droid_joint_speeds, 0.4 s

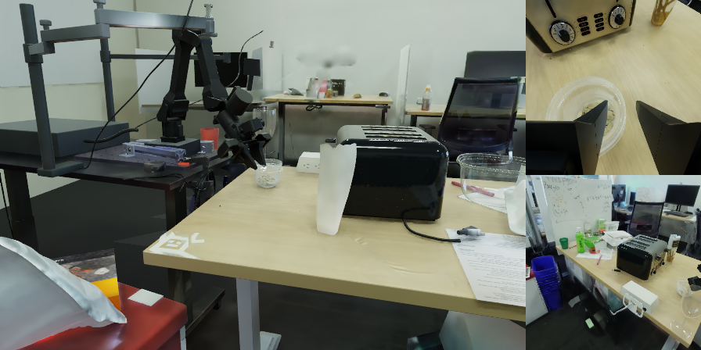R joints -21 109 37 27 -1 -2, 385 -144 73, 67 -24 -70, -32 -95 1, 34. Camera 783 -1137 338, -35 90 -27, 93 36 0

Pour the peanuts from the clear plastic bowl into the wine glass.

[-0.01, 0.01, 0.00, 0.01, -0.01, -0.01, 1.00]
